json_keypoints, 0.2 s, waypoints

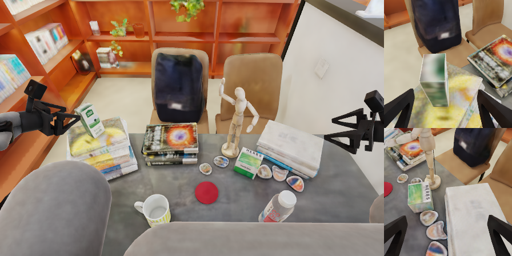R 457 -360 268, 55 67 -50, 77 -64 0, 89. L 518 454 264, 77 -45 -45, -51 -86 -3, 70. Base. Camera 65 60 674, 69 0 -72, 1 -100 1
{"right": {"points": [391.1, -440.4, 327.5, 415.3, -325.2, 268.3, 499.3, -394.7, 267.7]}, "left": {"points": [425.1, 507.3, 318.0, 494.5, 415.0, 262.5, 540.8, 492.3, 264.9]}, "base": [0.0, 0.0, 0.000]}

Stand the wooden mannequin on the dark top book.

{"right": {"points": [391.2, -440.5, 327.5, 415.4, -325.2, 268.3, 499.4, -394.7, 267.8]}, "left": {"points": [406.0, 470.4, 307.5, 471.0, 372.2, 256.2, 522.1, 448.5, 256.9]}, "base": [0.0, 0.0, 0.003]}
